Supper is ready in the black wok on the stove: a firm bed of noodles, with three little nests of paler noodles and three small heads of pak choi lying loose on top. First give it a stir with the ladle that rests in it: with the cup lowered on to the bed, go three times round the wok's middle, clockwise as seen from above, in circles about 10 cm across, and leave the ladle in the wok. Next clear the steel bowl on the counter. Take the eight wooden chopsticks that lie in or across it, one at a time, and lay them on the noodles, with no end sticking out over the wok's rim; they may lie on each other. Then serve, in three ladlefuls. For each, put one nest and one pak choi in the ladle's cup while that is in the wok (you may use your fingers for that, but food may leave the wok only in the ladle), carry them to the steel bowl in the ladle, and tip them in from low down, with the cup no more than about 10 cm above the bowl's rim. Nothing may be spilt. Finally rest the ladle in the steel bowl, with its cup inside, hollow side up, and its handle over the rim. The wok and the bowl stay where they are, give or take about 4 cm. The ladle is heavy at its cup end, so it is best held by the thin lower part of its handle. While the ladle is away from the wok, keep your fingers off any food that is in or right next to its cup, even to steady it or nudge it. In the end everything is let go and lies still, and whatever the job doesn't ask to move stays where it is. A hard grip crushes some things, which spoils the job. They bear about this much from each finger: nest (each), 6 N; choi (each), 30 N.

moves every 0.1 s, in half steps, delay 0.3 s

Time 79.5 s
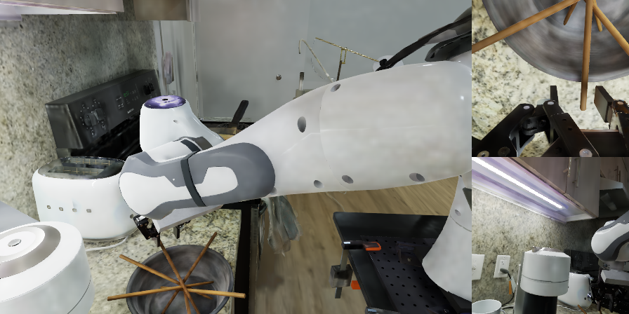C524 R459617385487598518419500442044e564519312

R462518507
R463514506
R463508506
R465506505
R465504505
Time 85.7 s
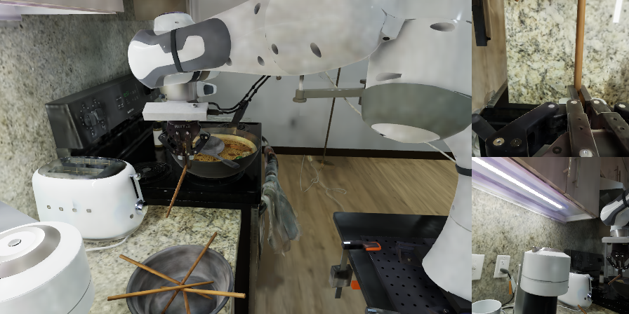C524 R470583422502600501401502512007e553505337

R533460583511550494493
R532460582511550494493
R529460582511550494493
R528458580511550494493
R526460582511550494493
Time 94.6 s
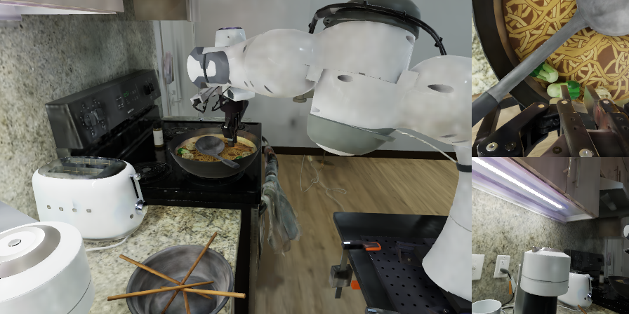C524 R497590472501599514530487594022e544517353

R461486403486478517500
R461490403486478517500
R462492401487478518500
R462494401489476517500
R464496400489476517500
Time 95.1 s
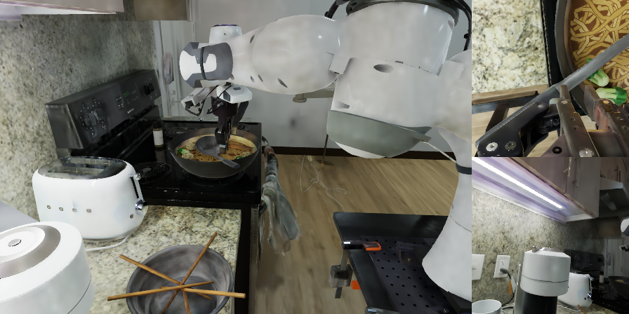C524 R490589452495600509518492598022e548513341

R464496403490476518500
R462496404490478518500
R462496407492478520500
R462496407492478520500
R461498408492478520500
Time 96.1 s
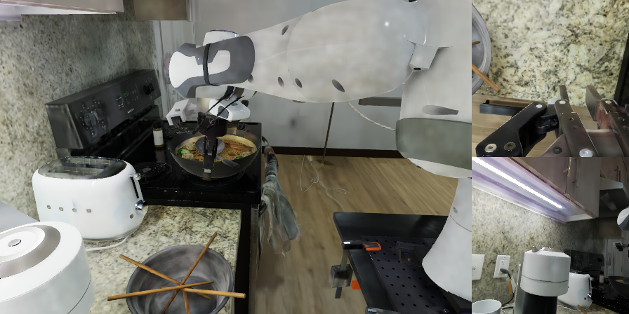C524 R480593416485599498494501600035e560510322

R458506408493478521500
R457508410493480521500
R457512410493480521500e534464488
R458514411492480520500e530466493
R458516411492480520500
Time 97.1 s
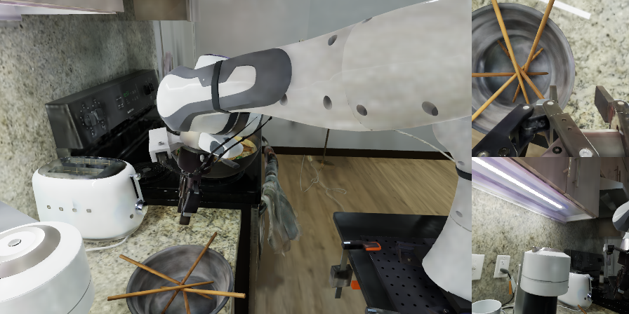C524 R469601383474596489472504596044e570509310

R453518414495480520500
R450520414496480521500
R447520417496482521500
R449528427497484520500
R450532440497486517500
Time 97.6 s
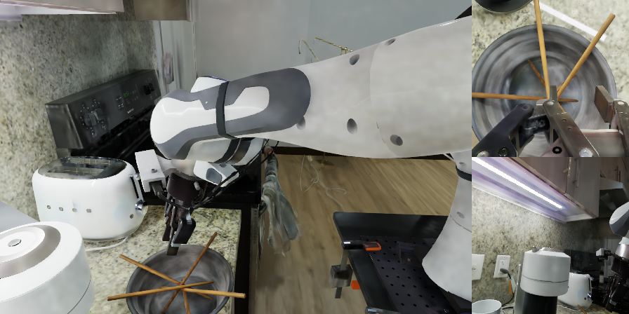C524 R464608366468593483461503592044e574510306

R457522464499490513500
R460528483500494511500
R462530496501496510500
R462534502501498510500
R463528506501498507500
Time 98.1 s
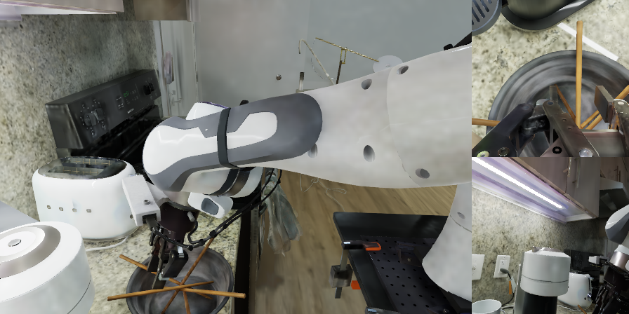C524 R460614353464591478453503588044e575512305

R463524506501498507500
R463520506500498508500
R465516505500498508500
R465516505500498508500
R466516506500498508500
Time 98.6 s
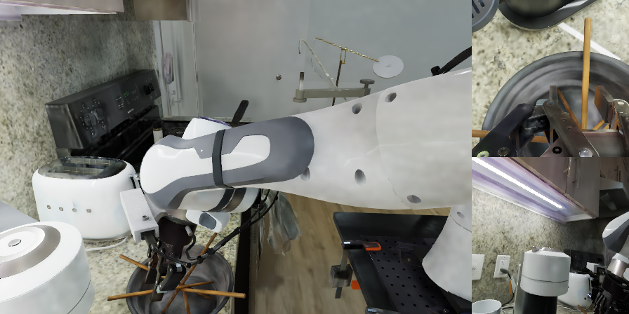C524 R459621352464591478452502588044e573516304

R466516506500498508500
R468514505501498507500
R469508506501498507500
R469502506501500507500
R470498507500500508500
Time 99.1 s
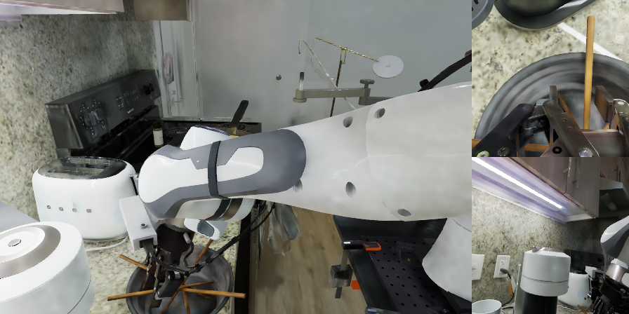C524 R458624351464591478452503588044e572518305

R472496506500500508500
R473496507500500508500
R473496507500500508500
R477498506500500506500
R484500504
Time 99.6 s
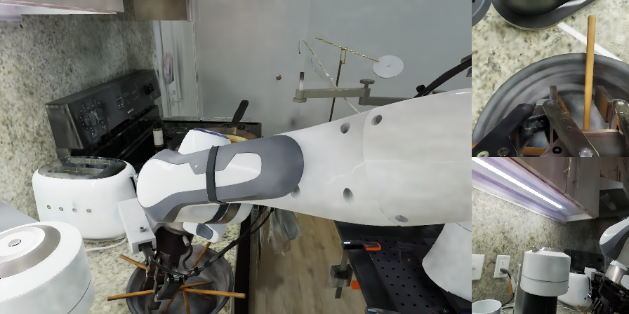C524 R457625351463590478452502588044e571519305

R492500500
hold
hold
hold
hold
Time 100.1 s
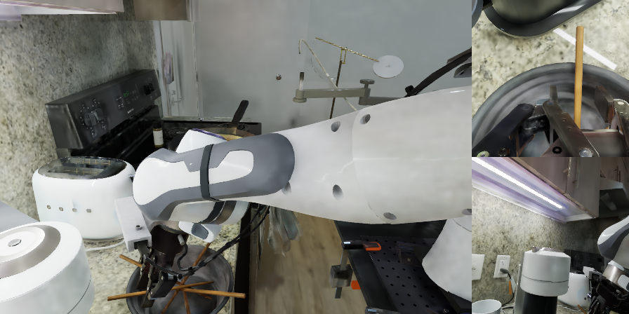C524 R454625352461590478452500588044e570519306

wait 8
R503498503
R503498503
R503498503
R503498503
hold
hold
hold
hold
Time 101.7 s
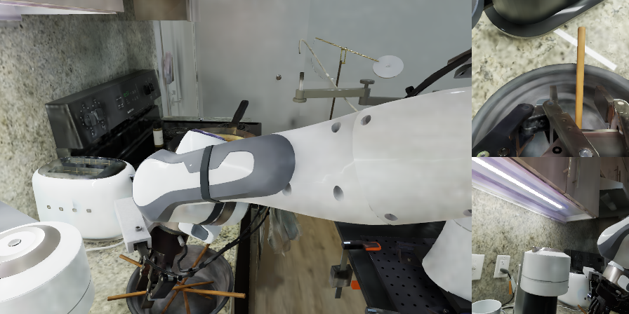C524 R454625352461590478452500588044e570519306

R501498499500500500460
R501498499500500500460
R501498499500500500460
R500500500500500500469
R500500500500500500479
R500500500500500500489
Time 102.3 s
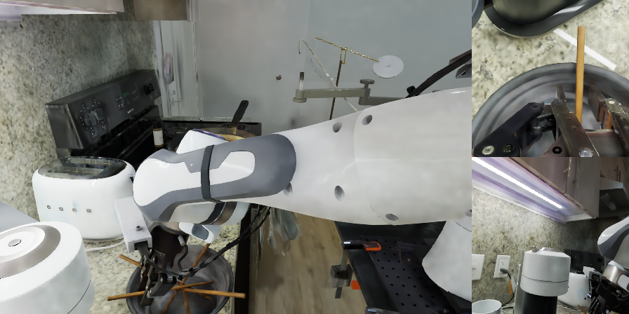C524 R454625352461590479452500588021e570519306

R500500500500500500493
R500500500500500500493
R500500500500500500493
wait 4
R514456508504500493493
R528412517508500483493
R550400526515500470493
R568404528517500460493
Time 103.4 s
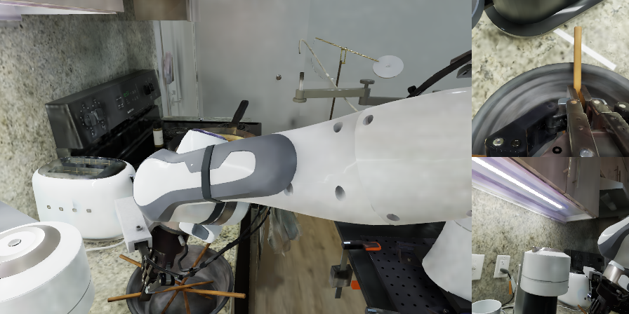C524 R454624353461590479452499588007e571518305

R574422542515502462493
R574438556514502463493
R561450569510502473493
R547454575504502482493
R536454575501502487493
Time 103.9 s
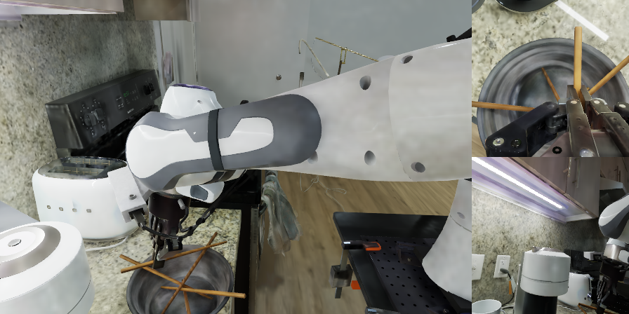C524 R464607361479598492451497587007e574513305

R529454576497502492493
R523452576496498493493
R522450575494498494493
R519448575494496497493
R518448573494496497493
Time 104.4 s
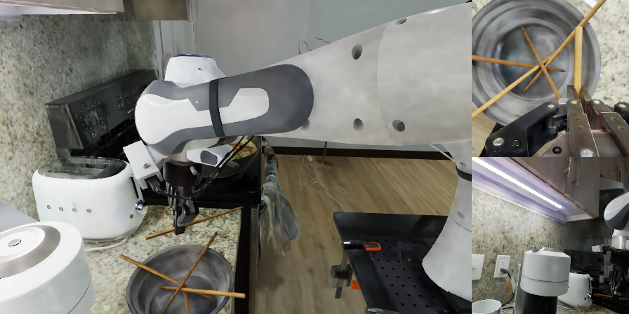C524 R471599377486599497453496588007e573509308

R518448571494496497493
R518450571494494497493
R516452572496490496493
R516452575496488496493
R512456576497480494493
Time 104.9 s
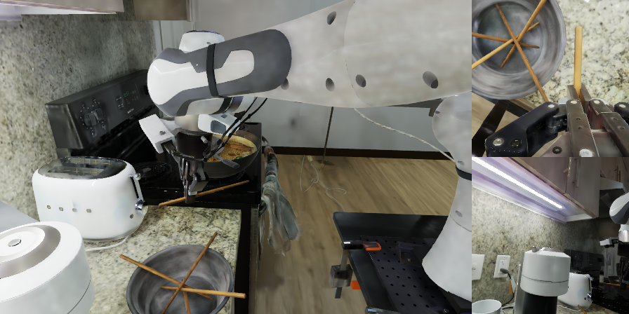C524 R474591393486599497453496588007e569505314

R508458578497474494493
R505464581500460494493
R502470583501452493493
R502474583501446493493
R499478583501442490493
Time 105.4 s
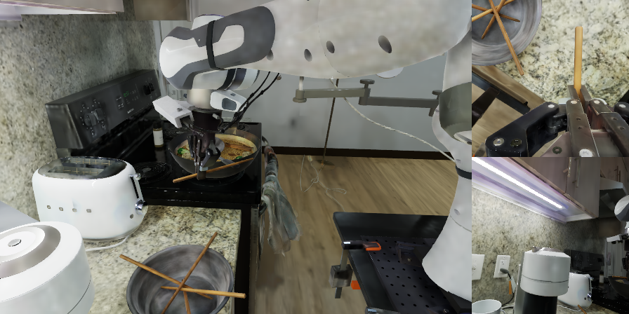C524 R479585410488599497444496583007e564502322

R498482582501440490493
R498482582501440490493
R498482582499440490493
R498482582499440490493
R496482583499440490493
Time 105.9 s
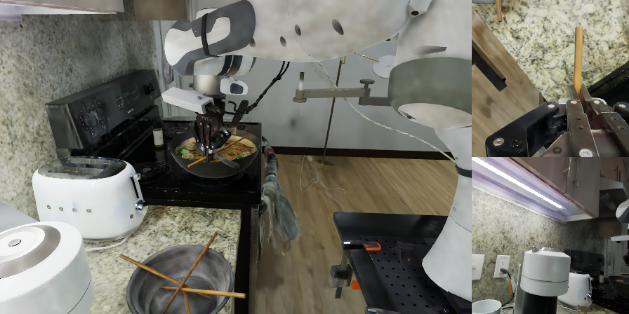C524 R482582426493600498422496563007e559500332

R496482583499440490493
R499482583497440489493
R499482583497440489493
R501484585497440489493
R501484585496440490493
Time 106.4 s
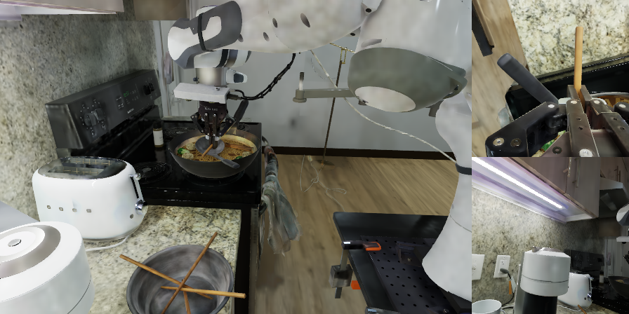C524 R484580445498600499404499528007e553500347

R502492583494440489493
R505498583494440489493
R509508582496440487493
R512516582494440486493
R516522580494440486493
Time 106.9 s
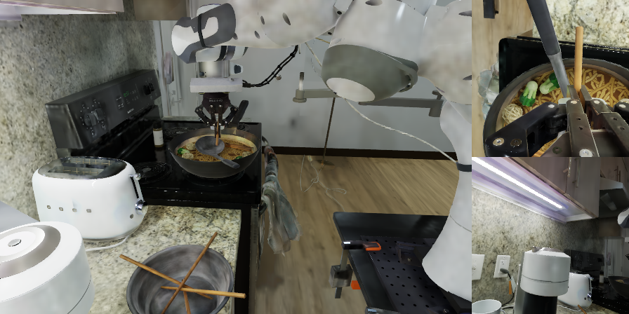C524 R487578463503600500400503492007e550501362

R518528582494440486493
R519532586496442484493
R520536588496442482493
R520540588496442482493
R522544589496440482493
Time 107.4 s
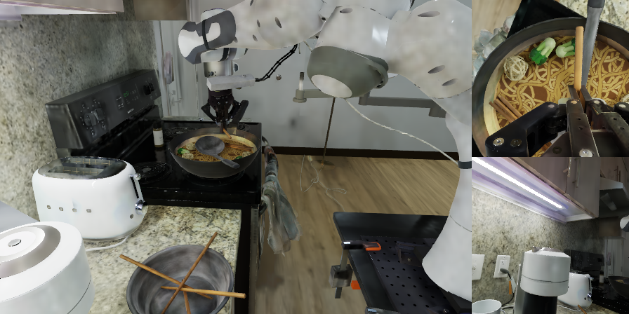C524 R491580479506600499410505457007e549503377

R523546590494440480493
R523548590494440480493
R522558586494444480493
R519564578493450482493
R513558555494462483493
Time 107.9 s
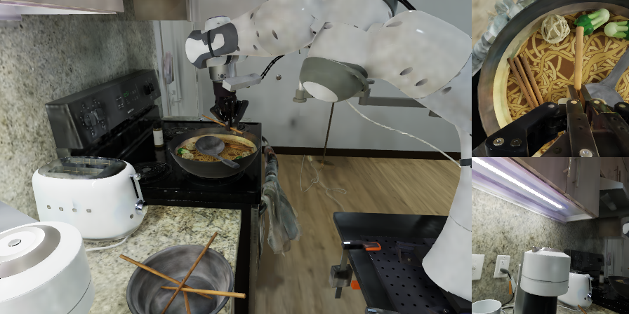C524 R495585495511599501431508428007e551509392

R509566534496474484493
R504568518497482486493
R501568507498486487493
R501564504498490487493
R501552504499492490493
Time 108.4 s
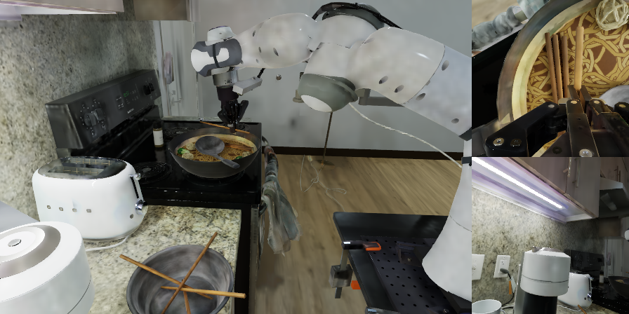C524 R498592506514599501448509415007e553517403

R503548506500494492493
R503544506499496493493
R503546506500496494493
R501548507500496494493
R500550506500496494493
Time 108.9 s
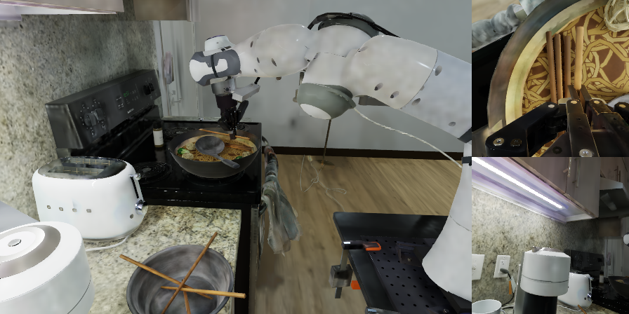C524 R498597505517599501450509414007e552520405

R501550504500496494493
R501544504500496494493
R501538504
R501534504
R499532504
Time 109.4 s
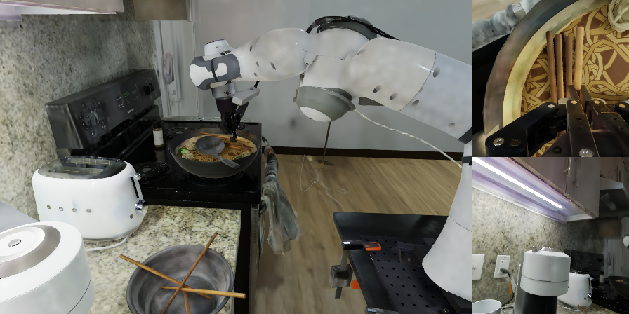C524 R498601506518598501451510414007e552522405

R499530504
R499528504
R501520504
R500510503
hold
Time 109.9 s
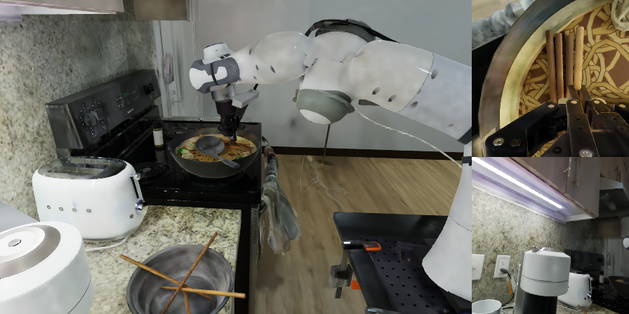C524 R498604506519598501452510413007e552523406

hold
hold
R503498497
R503498497
R503498497
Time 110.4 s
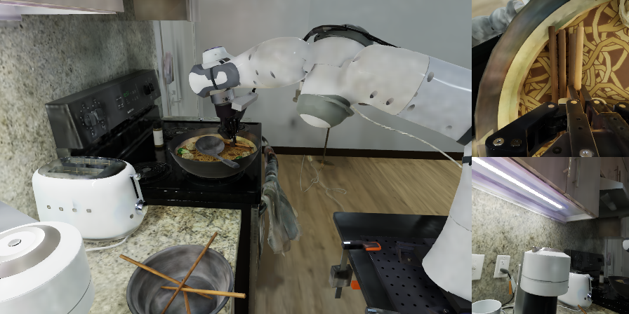C524 R498605507520598501453511413007e552525407

R503498497
R503498497
R503498497
R503498497
R503498497
R503498497
R503498497
R503498497
R503498497
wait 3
R501498499500500500515
R500498497500500500515
R500498497500500500515
R499498499500500500505
hold
hold
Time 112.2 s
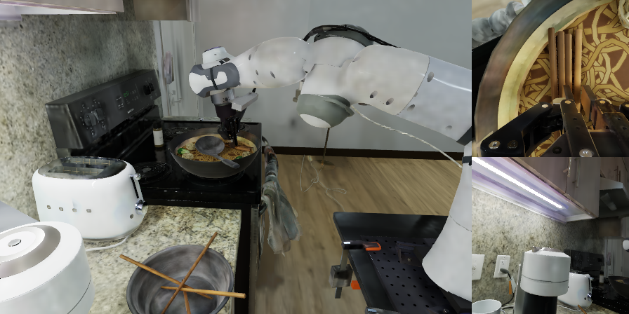C524 R498605506520598501452511413022e552525407

hold
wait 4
R493456485500496500500
R487412470500490500500
R480396441499480501500
R477398418499470501500
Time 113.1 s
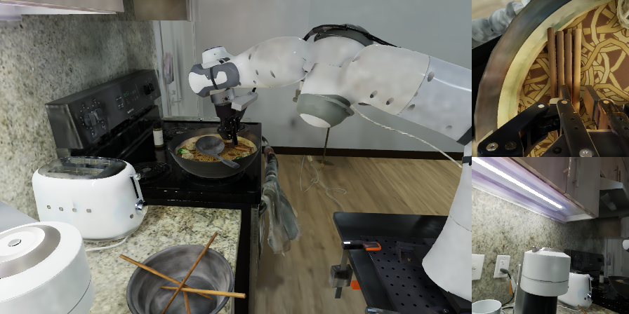C524 R498604506520598501452511413022e552523405

R481428403496464501500
R486456397497462500500
R492476402497462500500
R495482411499462501500
R494482415500462503500
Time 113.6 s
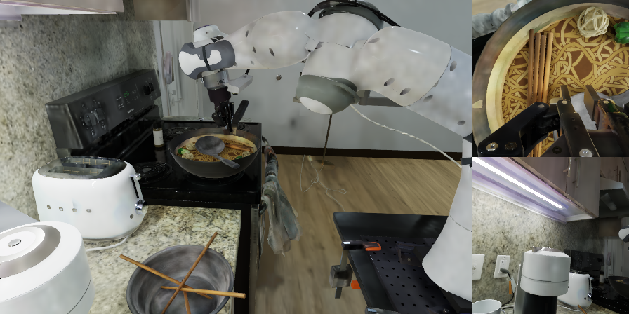C524 R493587492520598504466511407022e550513393

R494478418500462503500
R494480418500462503500
R495482417500462503500
R495486417501462504500
R495492417501462504500
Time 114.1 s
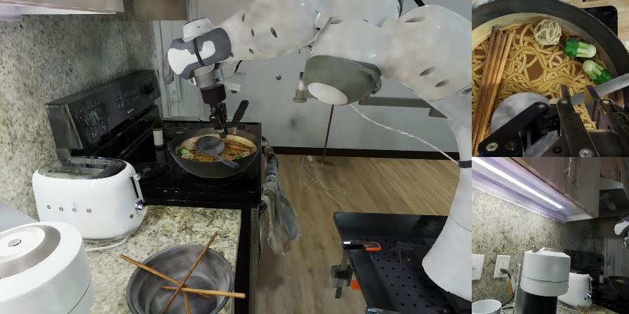C524 R490584474522597507488509401022e549504374

R498496417501462504500
R498498417501462504500
R498498419501462504500
R498498419501462504500
R497496421501462504500
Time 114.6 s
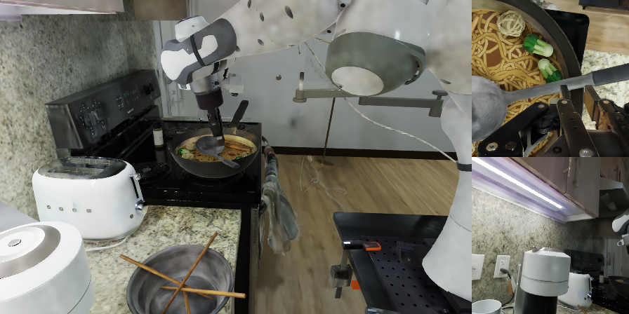C524 R489584455522597510510508401022e552498358

R495496422501462504522
R492494422501462504522
R491494424501462504519
R490498425501462504509
R488500427500464506500
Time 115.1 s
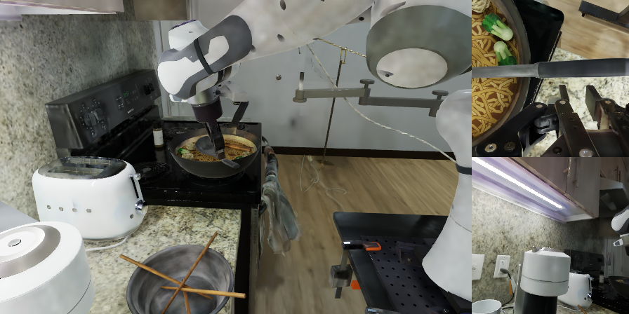C524 R489586436522597514531507405035e558493345

R487504428499464504500
R484508431500464503500
R480514432500462503500
R477518432501462504500
R474524432501462504500
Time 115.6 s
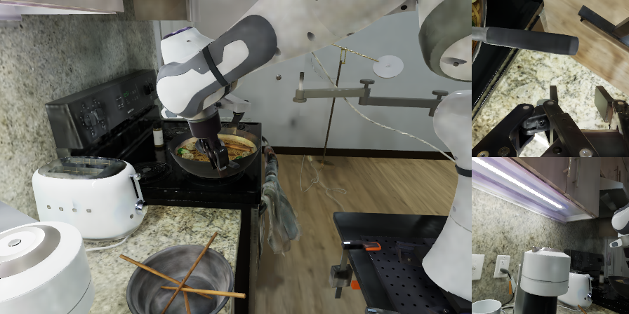C524 R490590418522596517551504414044e565490335

R473528431499464504500
R471528432499464504500
R471530435499464504500
R470530437500464503500
R470532437499464501500
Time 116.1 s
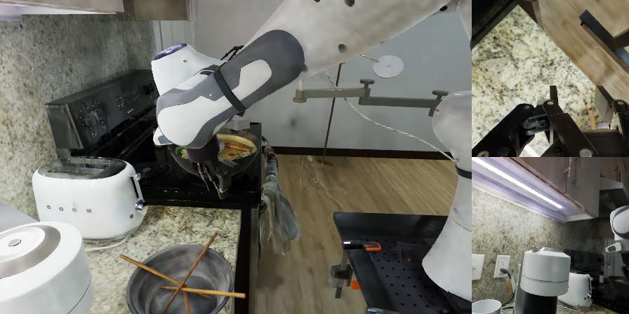C524 R489598401521595522569501427044e569490328

R471538446500468503500
R471542461499472504500
R473528485500482506500
R475530506501488507500e487520493
R475530520501492507500
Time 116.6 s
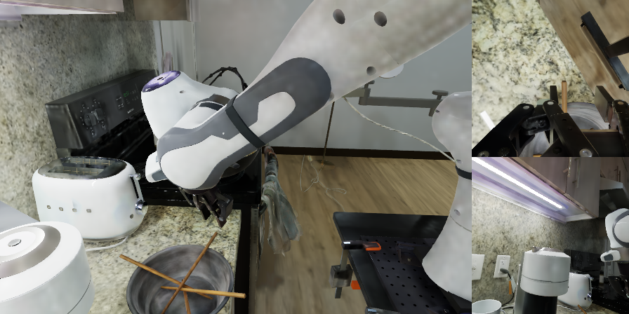C524 R488607386520595525582497443044e572491323

R473534524503494508500
R470530524501496510500
R469528526501498510500
R466524526500498508500
R466522526499500510500
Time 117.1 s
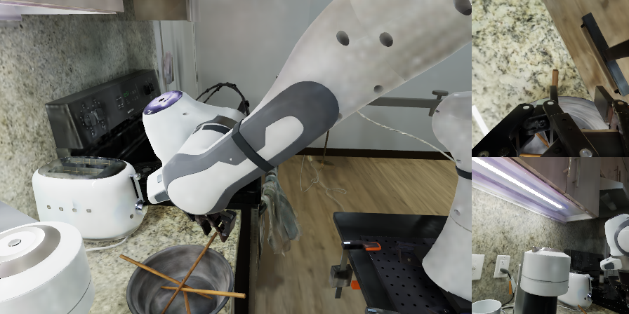C524 R489613384520594526585496447044e571493322

R466522526499500510500
R463520526500500511500
R465520524500498511500
R465518524501498510500
R466514523501498510500
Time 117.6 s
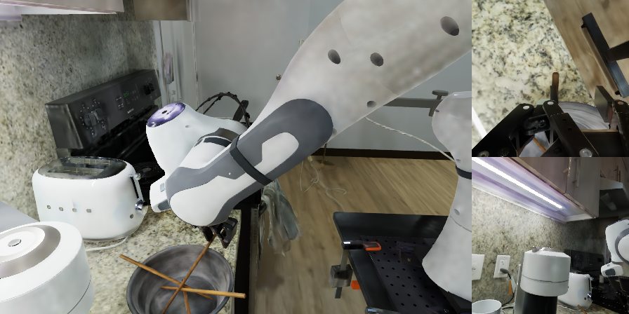C524 R490617384521594526584496447044e570495322

R466508523500500508500
R465504521499500510500
R463502523499500510500
R462500522499500510500
R463500520499498510500
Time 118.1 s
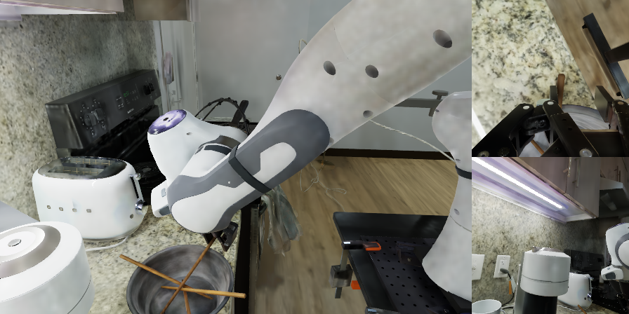C524 R490620385521594526585496447044e568496322

R468500519500498508500
R476500513
R486502506
R493502499
R497502497
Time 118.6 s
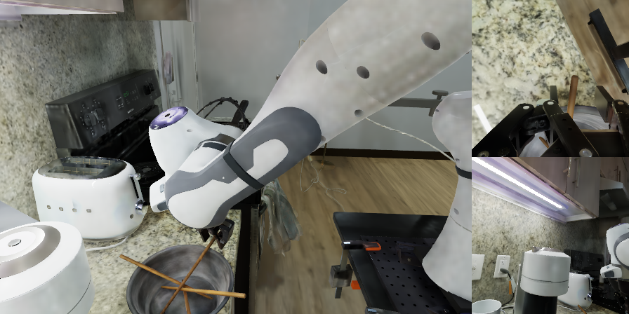C524 R487619388517595525585499447044e567497322

hold
hold
hold
R503498500
R503498500
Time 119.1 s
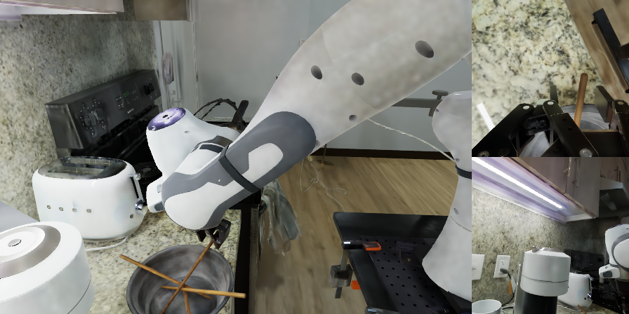C524 R485620387516595526585500448044e567498322

R503498500
R503498500
R503498500
R503498500
R503498500
R503498500
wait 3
R503498500500502500460
R504498499500502500460
R504498499500502500460
R503498497500502500469
R503498497500500500479
R501498496500500500489
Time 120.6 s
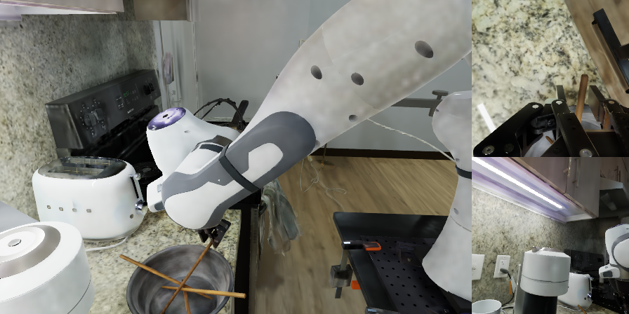C524 R485620388516595526585500448026e567498322

R501498496500500500493
R501498496500500500493
R500500497500500500493
hold
hold
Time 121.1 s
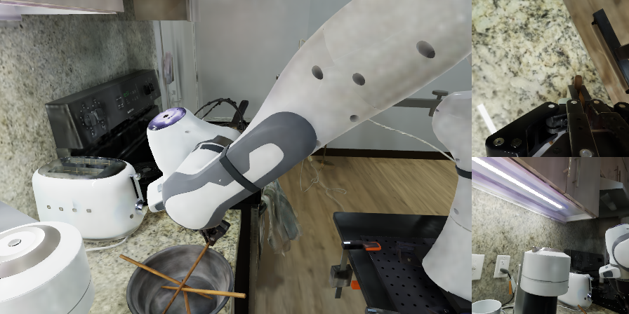C524 R486620388516595526585500447007e567498322

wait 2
R499456499489500506493
R499412499480500511493
R500400497466500520493
R506406491455498526493
R514410500451506527493
R517408514452512529493
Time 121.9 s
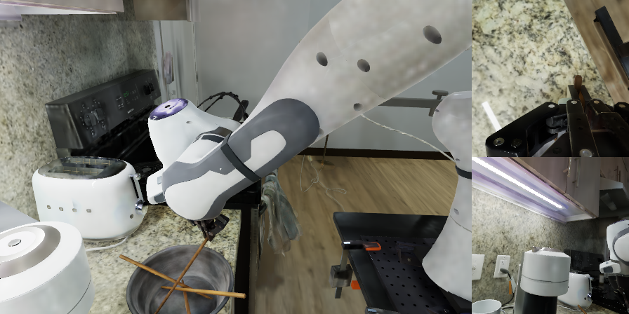C524 R484612389512597523584503446007e570492325

R517398542468526521493
R516390566480536514493
R515406576490538507493
R518426576497538500493
R512456551501526496493
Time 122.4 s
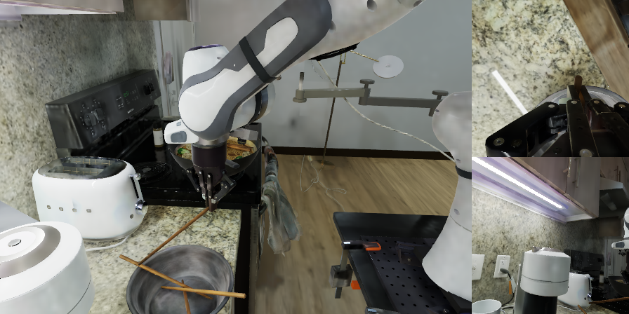C524 R486597393499600502578502437007e577477336

R508472555506524494493
R502476566507526493493
R504476588508528494493
R504476607510532493493
R504476616511532491493
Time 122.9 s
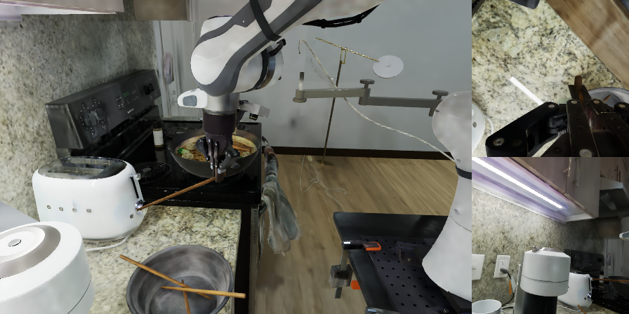C524 R489586406496600498561501421007e581473343

R502478615511532491493
R501484613513532493493
R501488610513532493493
R502494609513532493493
R502500606511532494493
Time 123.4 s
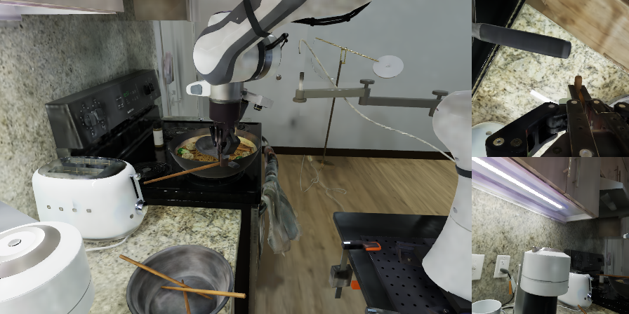C524 R492583424497600501542502409006e576475347

R504504605510534493493
R505508603510532493493
R505510603510532493493
R505512603510532496493
R505512603510532496493
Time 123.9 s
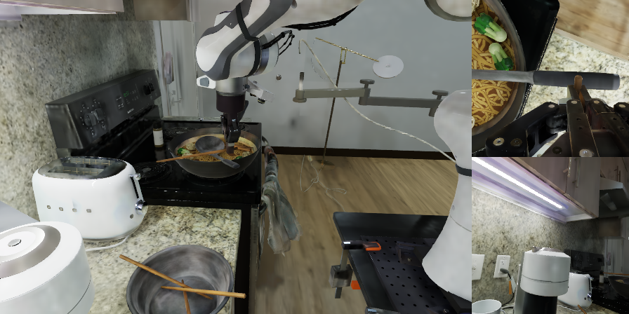C524 R496583441498600506524506403006e570478350

R506514605510532496493
R506514605510532496493
R506516605510532496493
R506516605510532496493
R506518605508532497493
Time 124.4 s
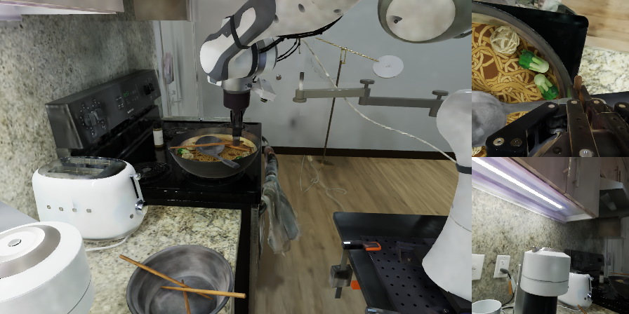C524 R501584461500599511499511401006e563484357

R506518605507532496493
R508520606507532496493
R508520606507532496493
R506522605508530497493
R506530602508530497493
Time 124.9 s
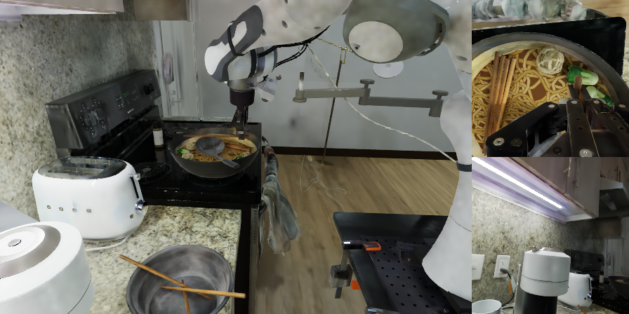C524 R506586479502599515477515404006e557490365

R506536599507530499493
R499532572504520496493
R496546561504514496493
R492554548503510494493
R490556541501510496493
